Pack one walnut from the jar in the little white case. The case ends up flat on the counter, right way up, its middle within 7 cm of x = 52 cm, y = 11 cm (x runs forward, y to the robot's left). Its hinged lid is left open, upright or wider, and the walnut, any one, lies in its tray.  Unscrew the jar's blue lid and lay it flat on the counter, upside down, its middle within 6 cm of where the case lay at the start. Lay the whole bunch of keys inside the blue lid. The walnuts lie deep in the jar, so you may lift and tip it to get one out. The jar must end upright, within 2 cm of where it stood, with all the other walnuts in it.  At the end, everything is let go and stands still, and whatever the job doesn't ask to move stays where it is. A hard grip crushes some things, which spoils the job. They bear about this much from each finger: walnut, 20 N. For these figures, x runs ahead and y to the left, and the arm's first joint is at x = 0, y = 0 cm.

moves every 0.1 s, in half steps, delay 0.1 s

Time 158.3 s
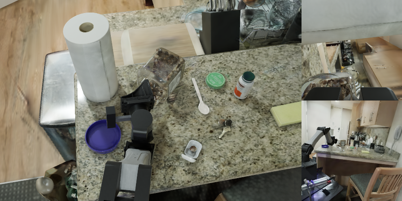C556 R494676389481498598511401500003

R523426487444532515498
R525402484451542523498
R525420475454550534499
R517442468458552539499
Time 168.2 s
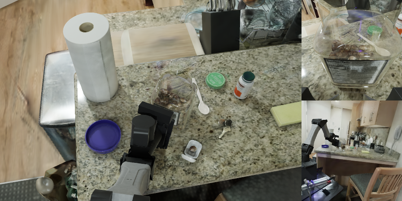C556 R507696358535543583592500461046

R524488531
R522492530
R522496526
R522498526
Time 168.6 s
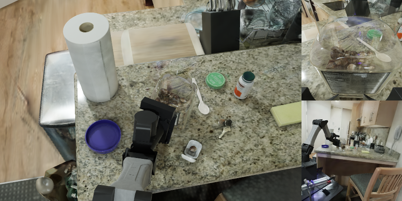C556 R509694362536541584592500460046

R521498523
R521498520
R518498512
R514500508
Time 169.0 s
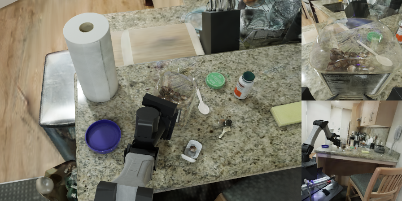C556 R510694365537540584592500460046

R513500505
R513500505
R513500505
R514500503
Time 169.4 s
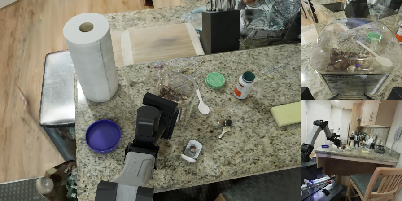C556 R511694365537541584592500460046

R509502500
R503504499
R497504501
R496504500
